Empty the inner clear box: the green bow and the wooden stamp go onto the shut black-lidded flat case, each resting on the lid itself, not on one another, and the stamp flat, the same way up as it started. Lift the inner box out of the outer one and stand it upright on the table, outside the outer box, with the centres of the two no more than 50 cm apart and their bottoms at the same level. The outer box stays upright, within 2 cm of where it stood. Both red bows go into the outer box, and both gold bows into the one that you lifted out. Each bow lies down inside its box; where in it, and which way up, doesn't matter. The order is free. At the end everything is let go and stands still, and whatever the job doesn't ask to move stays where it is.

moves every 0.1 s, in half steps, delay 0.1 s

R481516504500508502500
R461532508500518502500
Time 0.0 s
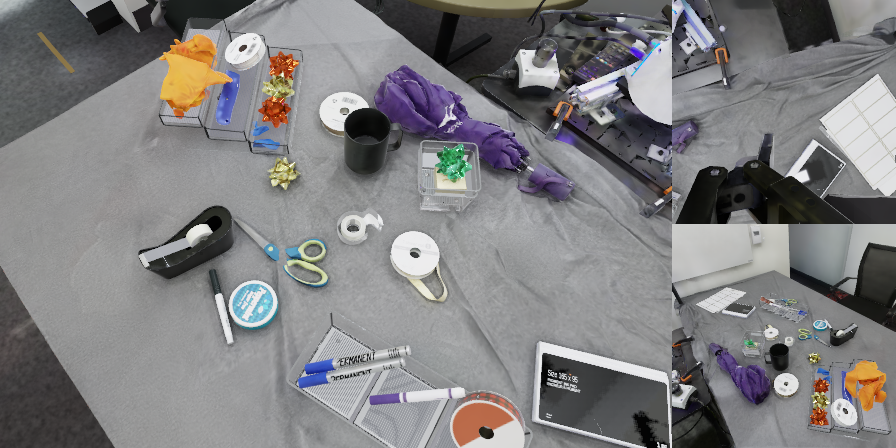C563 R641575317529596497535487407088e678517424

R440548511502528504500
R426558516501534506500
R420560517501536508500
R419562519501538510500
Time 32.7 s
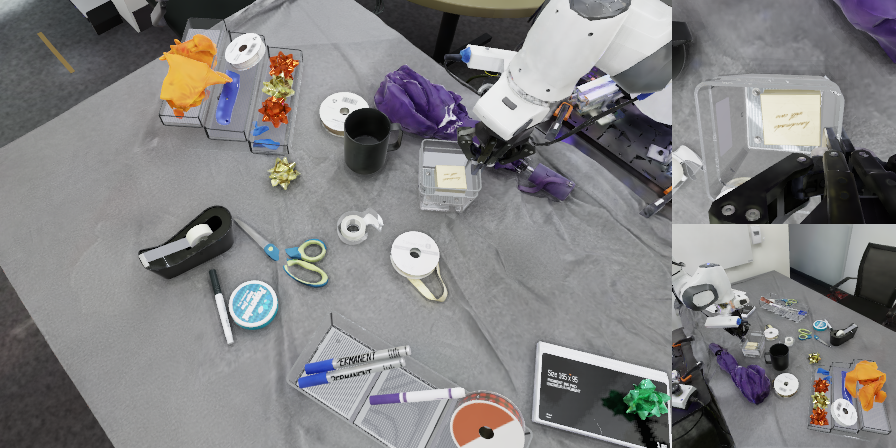C563 R561676367488599501599512490003e627521401

R515440508
R515420510
R513404510
R513396510
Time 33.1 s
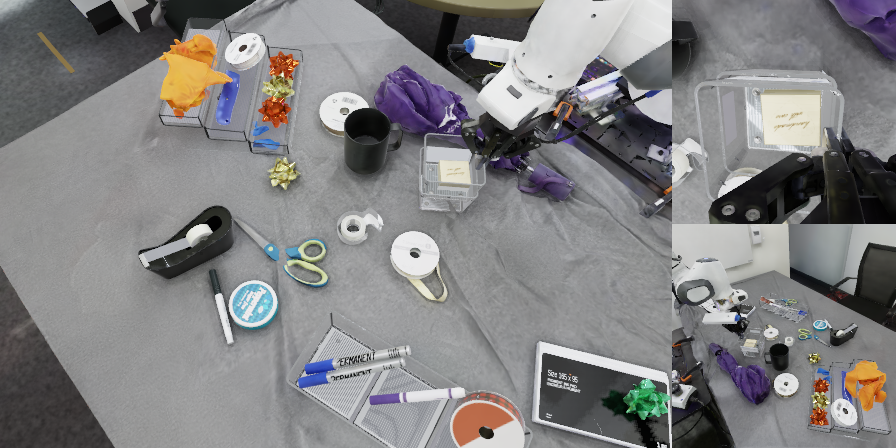C563 R561668366488599499599512490003e635518402

R511398505503502506498
R510400501505508511498
R511408491506518521497
R510414483507530529498
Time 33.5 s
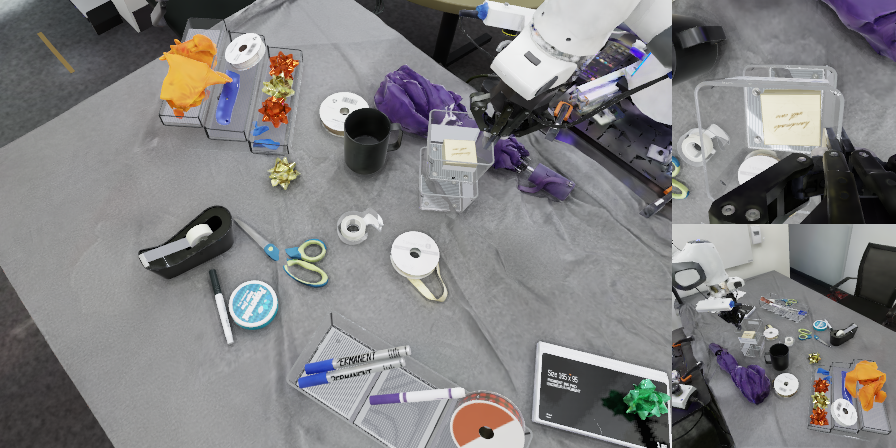C563 R560655366484599501598516487003e649515403

R510418479510536533498
R506418483512540538498
R501422488516540540498
R499426492517540542498
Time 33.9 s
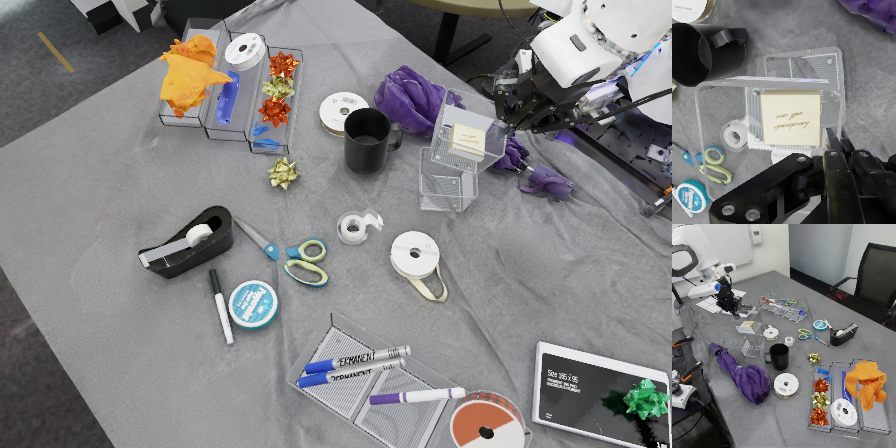C563 R561644361468594509590533472003e663514401

R498438496521536545498
R496448498523534547498
R492452499525530549498
R488454497524528551498
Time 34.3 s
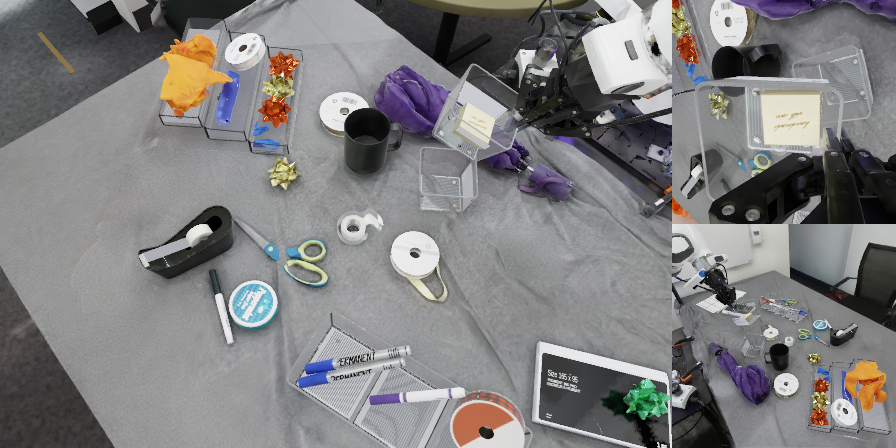C563 R562638360453584525576554463003e674517394

R485450492526528551498
R483446486526526551498
R482442478529526550498
R483440474529524550498
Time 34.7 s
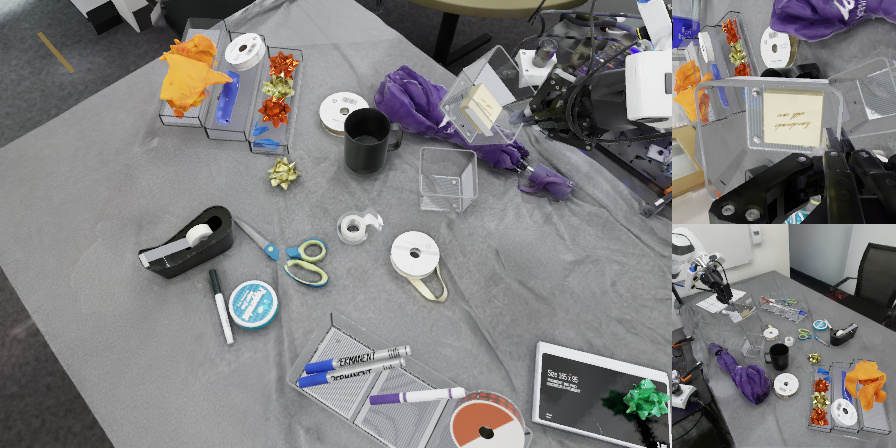C563 R563634361440567543557574464003e681521385

R483440470529524548498
R484442466529522548498
R482444464531514548498
R482444464533508550498
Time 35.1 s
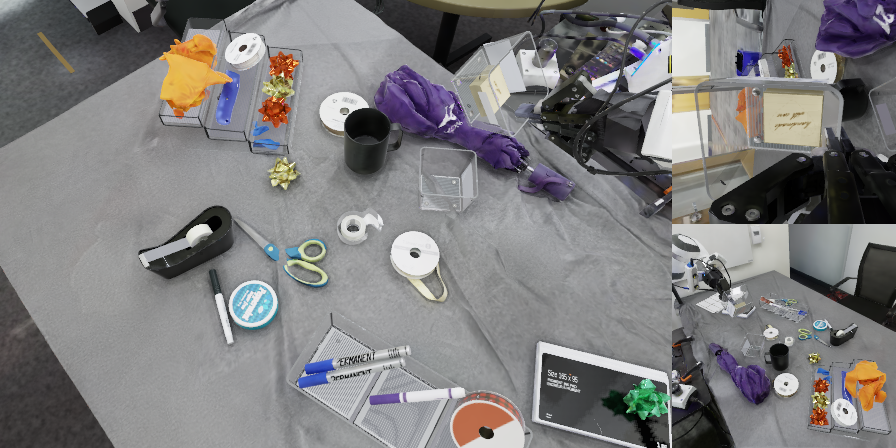C563 R563630360435546560536589472003e684527374

R482444464535502550498
R484444464536498552498
R484442460538496553498
R487442458538494555498
